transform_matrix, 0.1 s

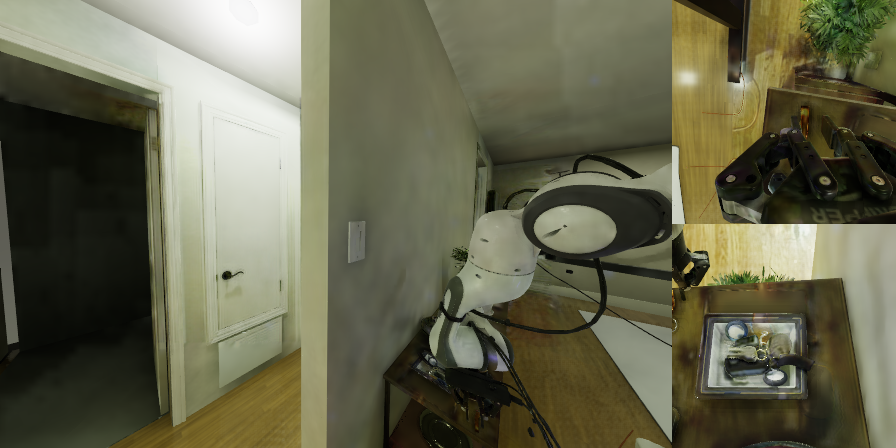R 422 -206 25, -11 0 -99, 98 15 -11, 30. Camera 364 477 643, 69 -72 -6, -73 -69 1
matrix: -0.146 0.983 -0.108 0.422 0.989 0.148 0.005 -0.206 0.021 -0.106 -0.994 0.025; gripper: 0.030

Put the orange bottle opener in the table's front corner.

matrix: -0.148 0.984 -0.103 0.417 0.989 0.148 -0.002 -0.206 0.014 -0.102 -0.995 0.094; gripper: 0.056
